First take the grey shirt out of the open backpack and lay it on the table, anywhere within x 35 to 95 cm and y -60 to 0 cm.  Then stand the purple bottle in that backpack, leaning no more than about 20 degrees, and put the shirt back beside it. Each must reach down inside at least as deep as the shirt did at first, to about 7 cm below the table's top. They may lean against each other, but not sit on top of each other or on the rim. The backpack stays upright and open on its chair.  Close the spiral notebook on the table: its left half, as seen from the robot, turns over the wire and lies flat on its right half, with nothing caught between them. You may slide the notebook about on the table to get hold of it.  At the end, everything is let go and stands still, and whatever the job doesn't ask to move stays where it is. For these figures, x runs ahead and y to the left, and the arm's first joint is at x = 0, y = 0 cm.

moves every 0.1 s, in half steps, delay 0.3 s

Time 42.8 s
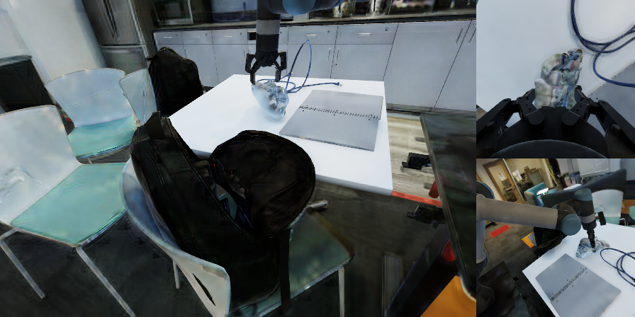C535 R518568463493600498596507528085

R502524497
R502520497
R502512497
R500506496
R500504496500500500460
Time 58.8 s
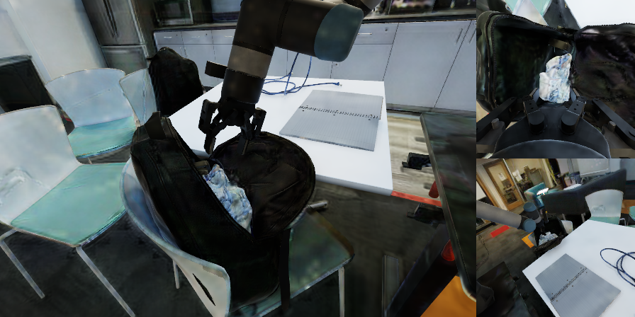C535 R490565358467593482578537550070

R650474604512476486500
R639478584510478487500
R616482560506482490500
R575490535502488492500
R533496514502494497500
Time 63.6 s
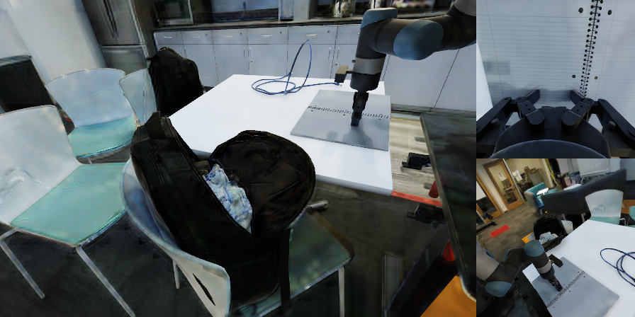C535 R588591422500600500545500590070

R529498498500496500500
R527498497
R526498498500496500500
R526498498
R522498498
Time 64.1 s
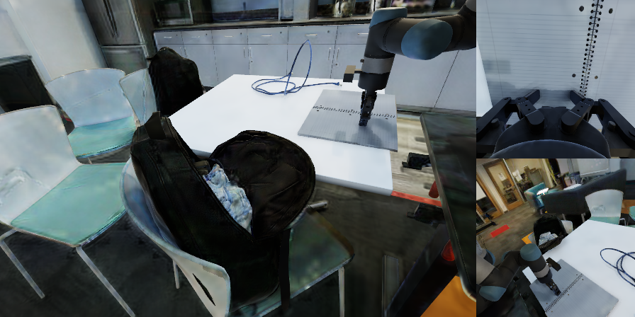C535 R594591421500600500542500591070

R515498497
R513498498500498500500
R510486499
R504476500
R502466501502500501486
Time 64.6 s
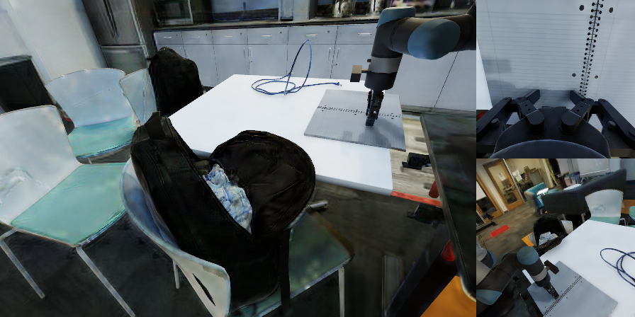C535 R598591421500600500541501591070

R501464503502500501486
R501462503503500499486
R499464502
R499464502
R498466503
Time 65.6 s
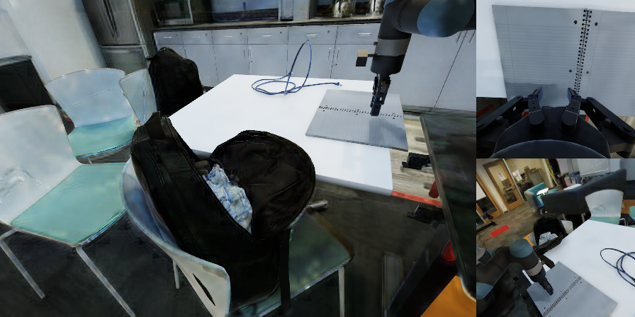C535 R599580420500600500540500592056

R498496503
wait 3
R498500495499500497500
R496506479500502491500
R490512456504504481500
R490518432508504470500
R492518415513504464500
R497514407521506459500
R502504405530506459500
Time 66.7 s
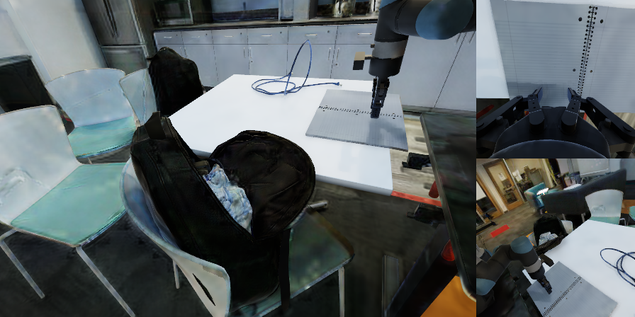C535 R597581414510599502542494591056

R509494409539504460500
R514482414545502464500
R515472424551500471500
R515464435551498478500
R514460446549494486500
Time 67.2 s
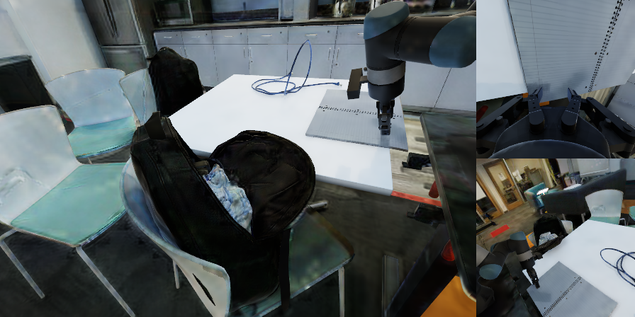C535 R598580394541588526538458583056

R513462457544494490500
R510468466535494494500
R506480481522496498500
R505494491507498499500
R504500497
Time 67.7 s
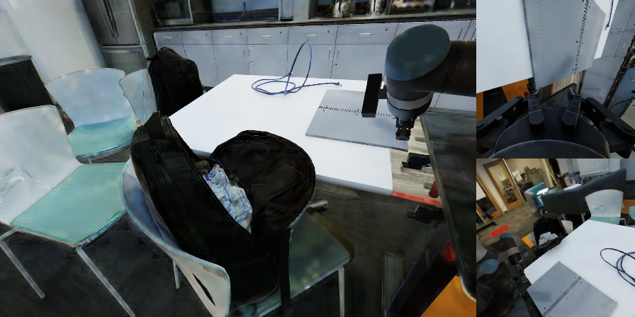C535 R600571383548567557529427562056

R504502497
hold
hold
hold
hold
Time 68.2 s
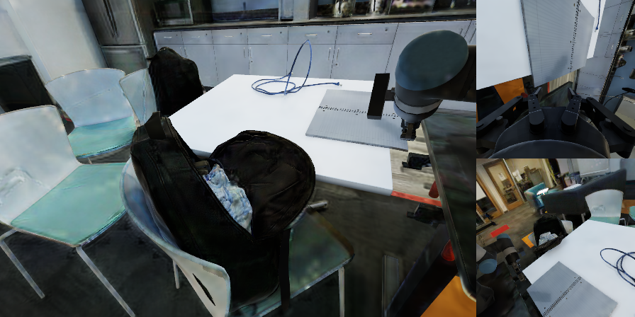C535 R600570382547565559529425559056

R501514498502498501500
R501526498
R501534498502496501500
R501530498501496503500
R501532498501494503500
R501532498
R503534499502496501500
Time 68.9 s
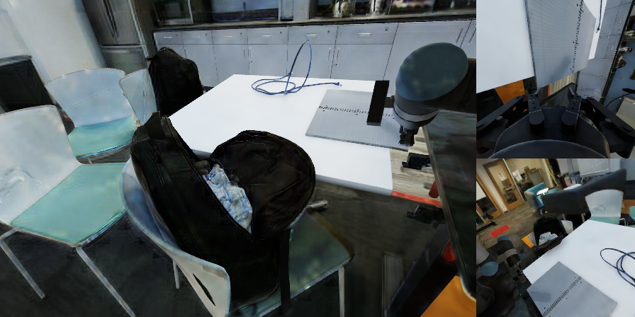C535 R600575382545565561529424559056

R504530497501496503500
R504530497502492505500
R503530499502492505500
R503532502503492504500
R504532505503494504500
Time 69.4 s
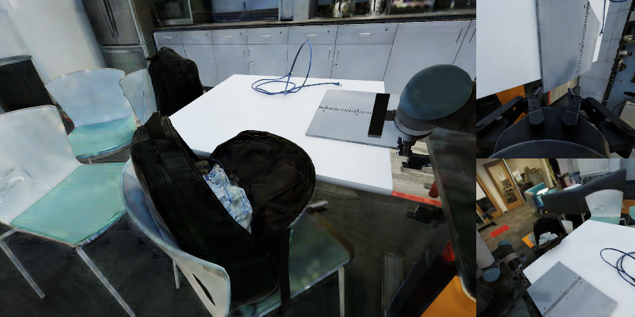C535 R600582382541565564529425559056

R508526511
R510520515
R513512518
R511508517
R510504519
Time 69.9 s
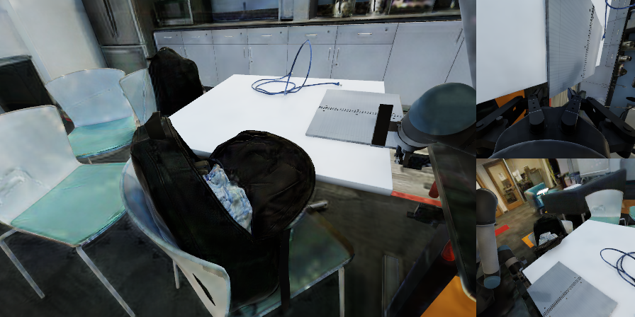C535 R601588383536565567529424559056

R510504519
R507498513
R503492506
R501484503
R502480501
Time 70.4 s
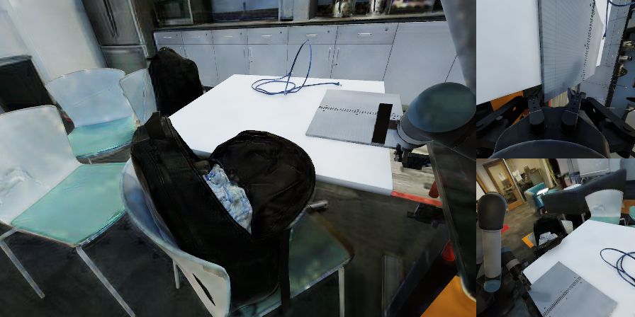C535 R604589387536565566528424559056

R502476501
R502474501499502497500
R503470502497506496500
R504468505497508494500
R504466505497508494485
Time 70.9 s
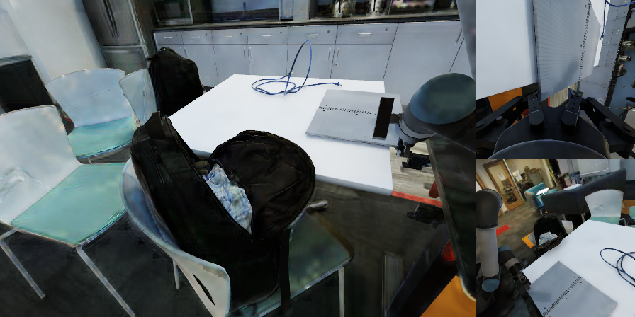C535 R604585387537565566528424559056

R503466506497508494485
R499468502496510495465
R497470498496510495478
R496472495496510495460
R496472495497510494474
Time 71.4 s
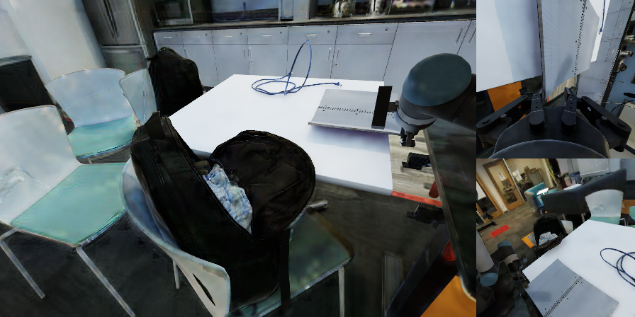C535 R605578388544566561528425560040

R497482498499506497480
R496490500501502498493
R498498503502500501494
R498498503500500500494
R499498502500500500494
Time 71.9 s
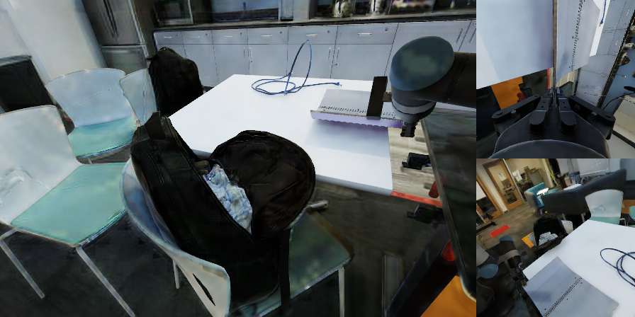C535 R604573387550566557529426561006

hold
hold
hold
hold
R499488502
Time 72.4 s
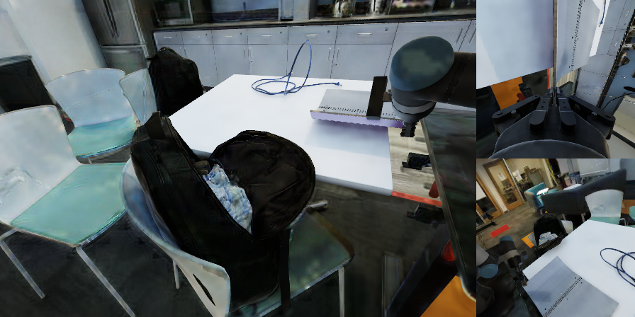C535 R604573387550565556528426561005

R500476504497500501494
R500466504496500503494
R500466504
R501476503496500503494
R503478506496500503494
R504476509494500503494
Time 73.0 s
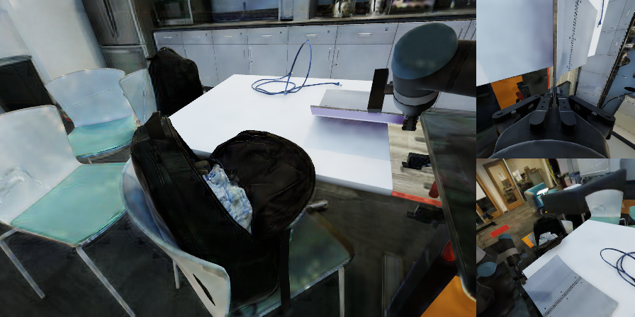C535 R604568387550567555529427562005

R505470512493500505494
R505470512491500504494
R504478509494500503495
R505480512494500503495
R506478515494502503495
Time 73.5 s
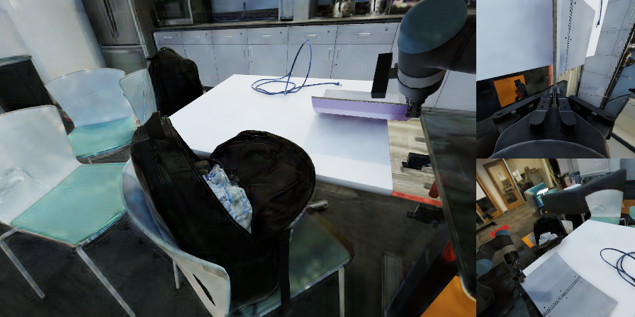C535 R605562389548571552531431565005

R508474518491502504495
R508474518491500504495
R507480513494500503495
R507480516494500503495
R506480517491500504495
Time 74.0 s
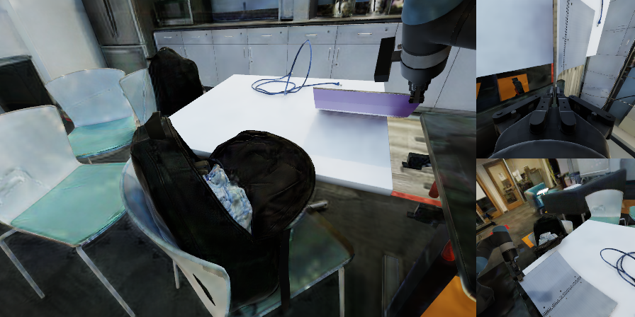C535 R607557392546575547533436569005

R511478522490500506495
R509478521490500506495
R507484516493500505495
R506484517491500504495
R510484519491500504495
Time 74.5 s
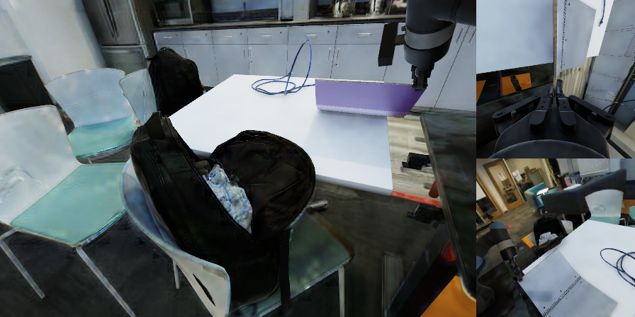C535 R609553396543579542535442573005

R511480525488500505495
R511480522490500506495
R506484517491500504495
R508486518491500504495
R511486522490500506495
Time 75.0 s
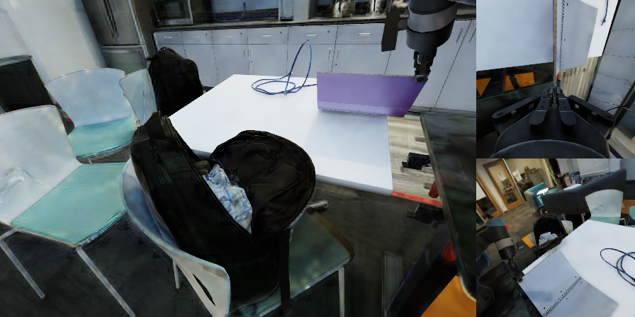C535 R611549401540584536537449578005

R513484526487500507495
R513484526487500507495
R508488518491500504495
R510490519491500504495
R511490522488500505495
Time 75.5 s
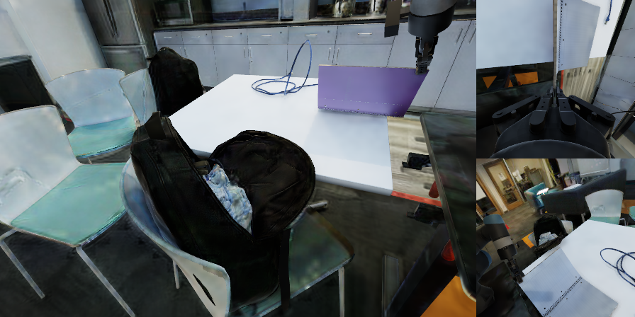C535 R613545405537589529539458582005

R514488528484500507495
R513488526484500507495
R510492519490500506495
R510494519488500505495
R511494522487500507495
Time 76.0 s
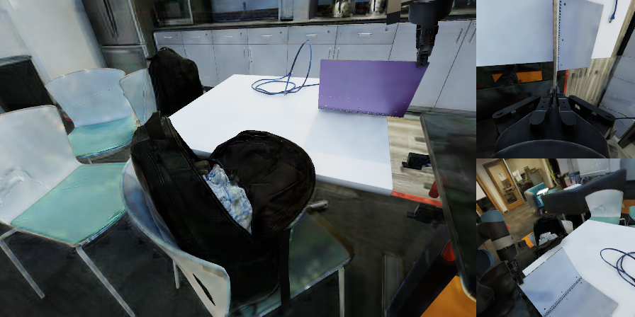C535 R615543411532592520541467585005

R512492527483500506495
R512494527484500507495
R511496522488500505495
R511498522487500507495
R512498523484500507495
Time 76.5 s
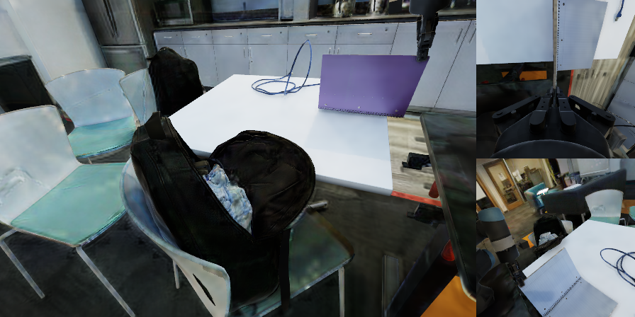C535 R618541416528595511542478588005

R514498528482500508495
R514498528482500508495
R509500521487500507495
R509502521487502507495
R511502522485500506495
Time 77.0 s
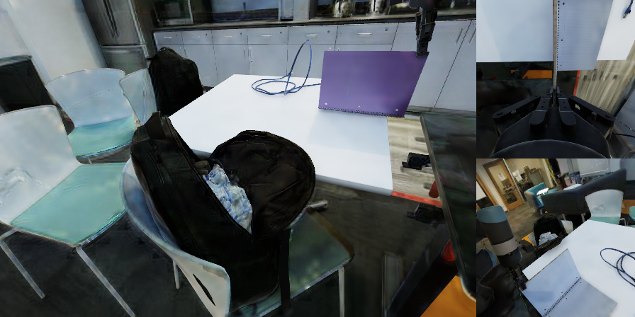C535 R621540421523597500543490590005

R514502528482500508495
R514502528482500508495
R512504520487502507495
R511504522487500507495
R511506522484500507495
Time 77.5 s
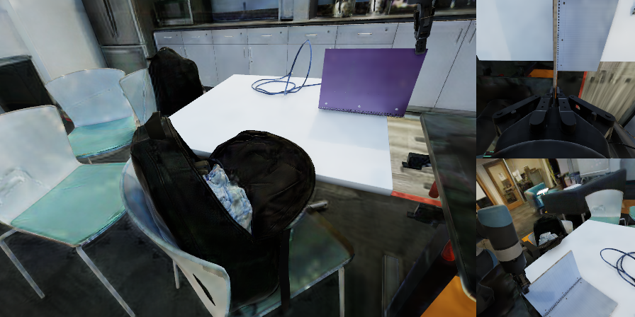C535 R623539427517598488543503590005

R514508528482500508495
R515508527482500508495
R512506520487500507495
R510508519486500508495
R511510522484500507495
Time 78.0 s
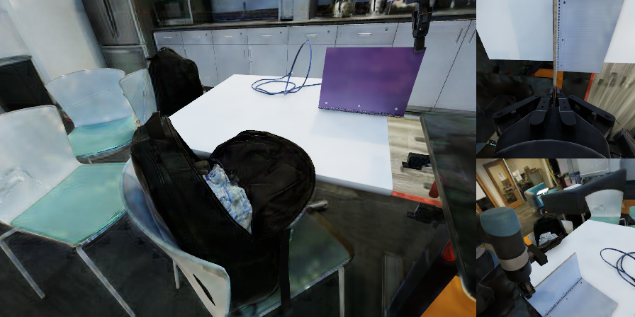C535 R626540433512597477543516589005

R512512527482500508495
R513512526482500508495
R510510519487500507495
R510512519487500507495
R509514521485500506495
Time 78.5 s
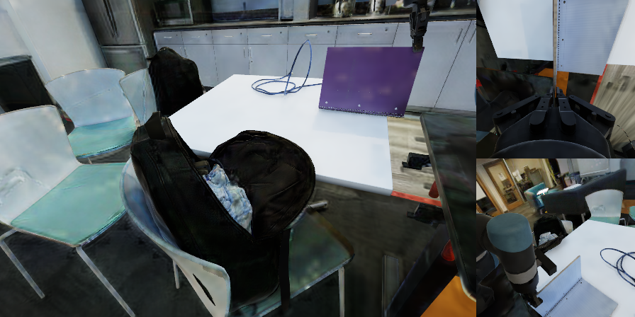C535 R629541438507594466541528587005

R511516525482500508495
R511516525482500508495
R511514517486500508495
R511516517487500507495
R510516519484500507495
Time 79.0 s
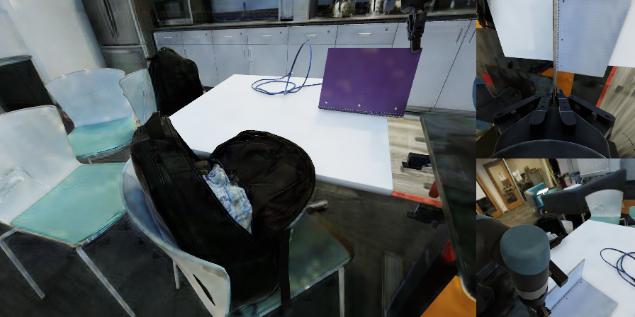C535 R631543443502590456539540583005

R511520525483500506495
R511520525483502509495
R509516517488502505495
R507516516487500507495
R509520517488500505495
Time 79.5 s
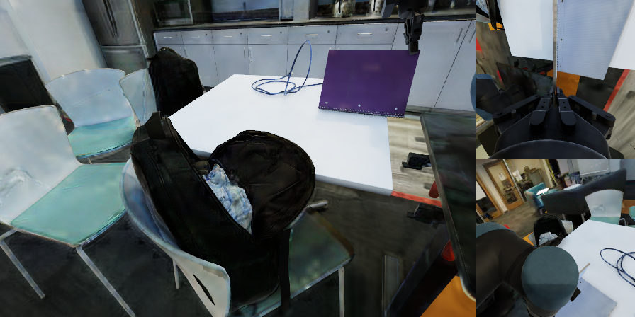C535 R634546448498584446537551578005

R511524522486500508495
R511524522487500507495
R507518516488500505495
R507520516488500505495
R507522516488500505495
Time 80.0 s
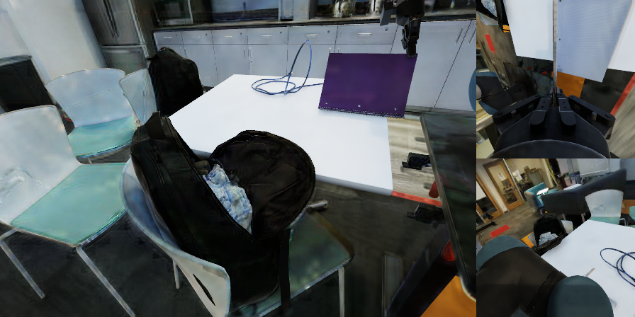C535 R636550453493579439535559573005

R510528519487500507495
R511528517487500507495
R508522514490502506495
R507522513493500505495
R507526513494500503495
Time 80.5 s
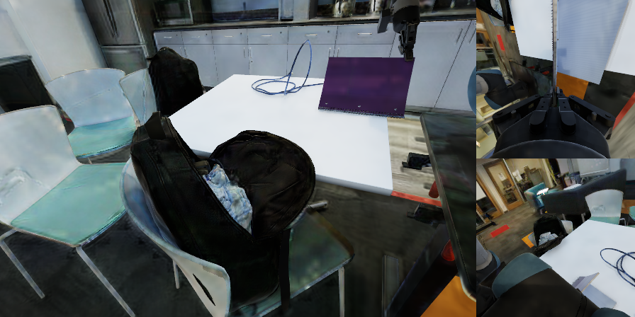C535 R638554457491573432532567567005

R508532514491500504495
R508532514491502504495
R506524510492500502495
R506524510494500503495
R506528510491500504495
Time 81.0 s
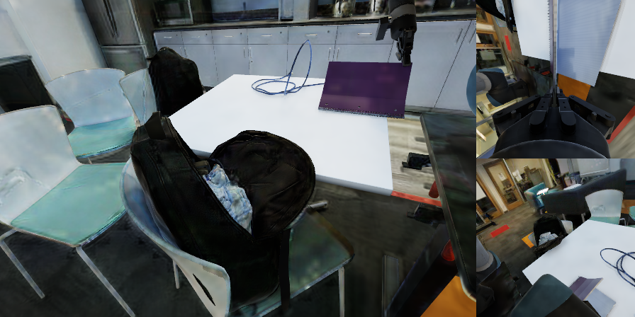C535 R639560460488569428530571563005

R507534513491500504495
R507532513491500504495
R506524510494500503495
R505526507494502503495
R505530507495502504495
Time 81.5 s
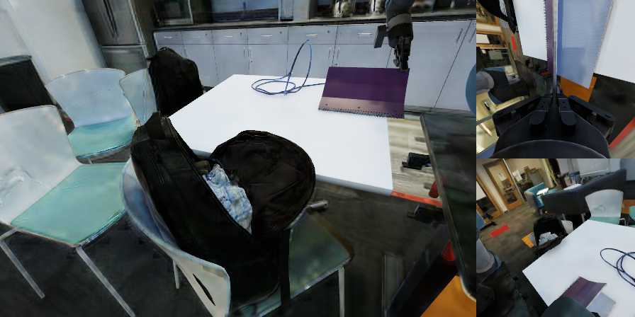C535 R641565463487565425528575560005

R504536509494504506495
R504536509494504506495
R503528506495502504495
R503528504495504504495
R503530504496504507495
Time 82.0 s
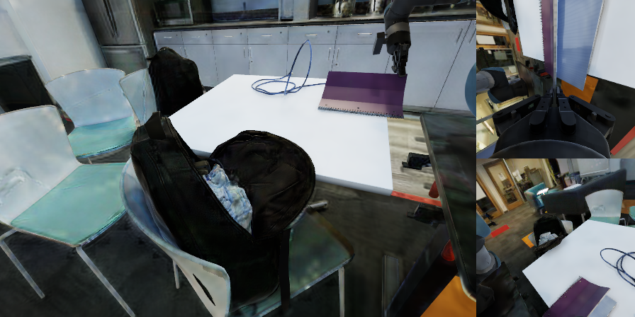C535 R642571465484561423527578556005

R503536504496506507495
R503536504496506507495
R503528504495506504495
R498520499497506505514
R497514494497506505512
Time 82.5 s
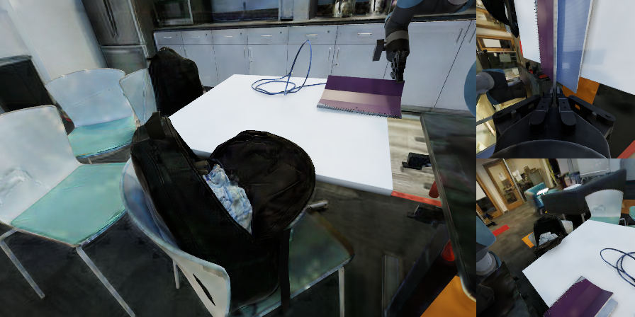C535 R642577467479559422525580554005

R501508503498504503521
R509500517499502502512
R513498526499500502508
R515502527
R515504527
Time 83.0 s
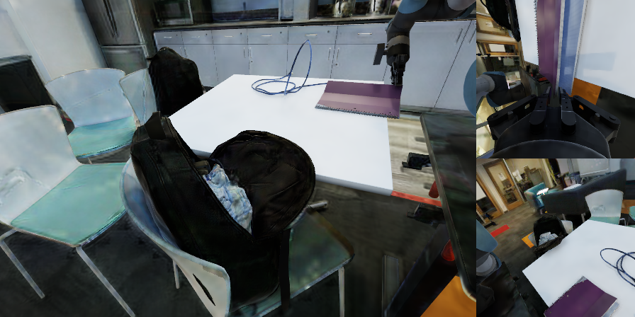C535 R643579468475558422525581552025

R511504517
R507494508498498499516
R505482503497496498516
R505474503497496496516
R502482501497498498505
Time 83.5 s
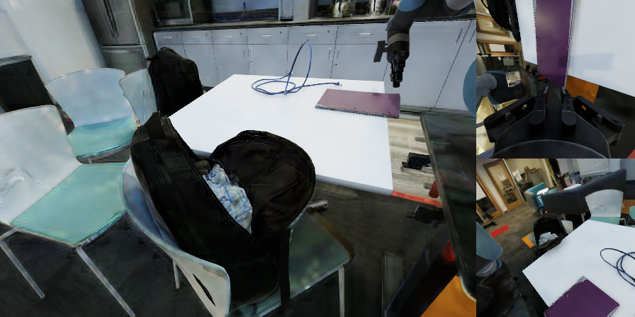C535 R645578473475557422525582552026

R497482496498498499522
R497476494498496499522
R496470491499494497521
R496468491497494496511
R495476493
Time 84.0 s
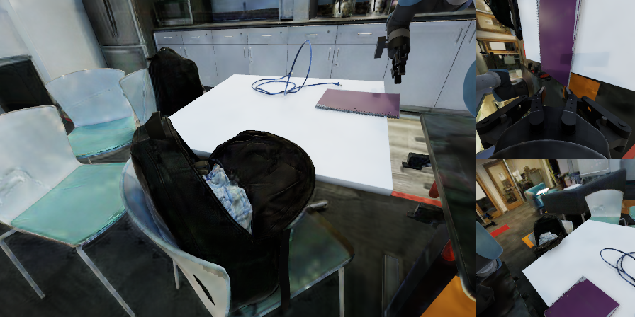C535 R646573473477557421525582552053

R495476493499498497521
R497472494499496497521
R496466491499496497521
R496466491497494496509
R496474491
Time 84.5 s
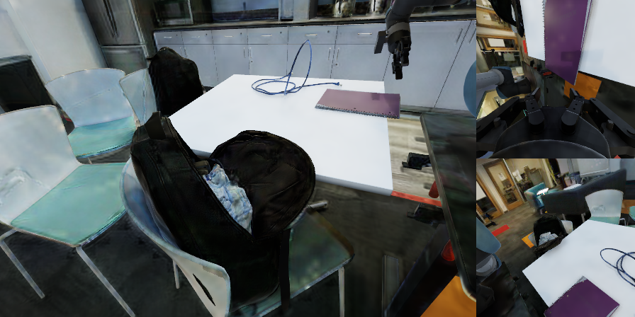C535 R646567472481557420525582552076

R496486495
R497494498
hold
hold
hold
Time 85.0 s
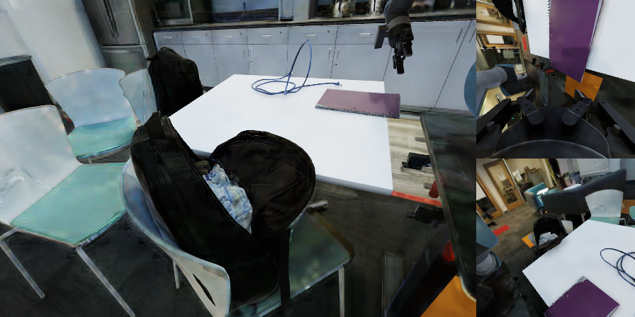C535 R645563471484556419525582552085

hold
hold
hold
hold
hold
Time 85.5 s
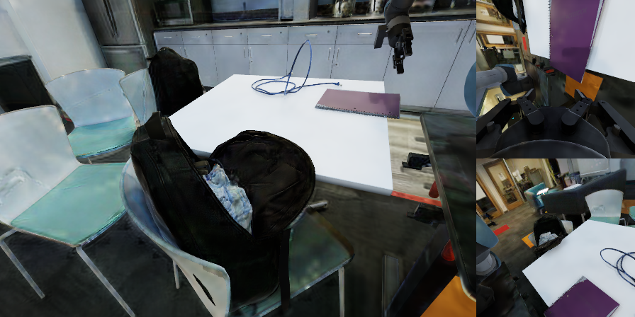C535 R645562471484556419525582552085

hold
hold
hold
hold
hold
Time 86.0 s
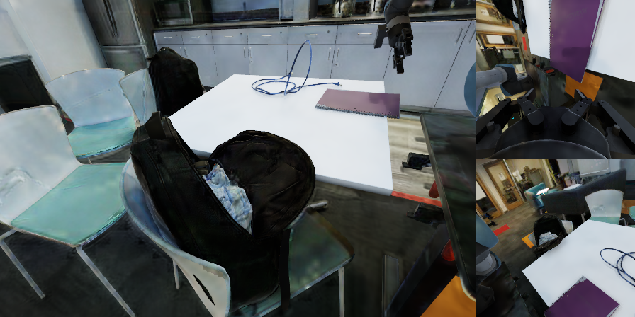C535 R645562471484556419525582552085

hold
hold
hold
hold
hold
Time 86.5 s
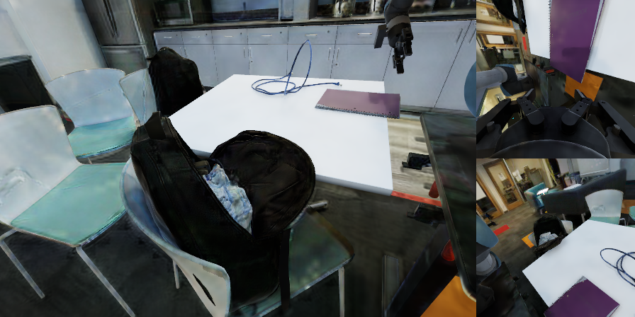C535 R645562471484556419525582552085

done
